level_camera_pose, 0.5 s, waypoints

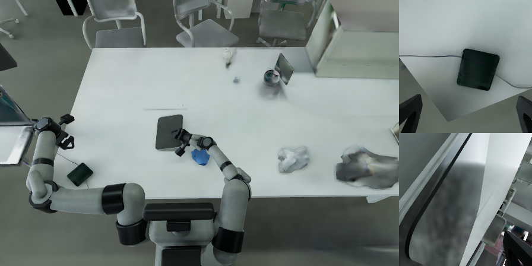R -125 1141 694, -74 47 48, -54 -84 -1, 65. L -625 951 533, 3 99 10, 88 2 -47, 87. Camera 1193, 1 85 53, 100 -1 0
R469785423426547548446416499065 L344738383503599510588502453087

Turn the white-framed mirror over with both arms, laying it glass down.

R472787424437560548431428499090 L336753382501600502597500474088
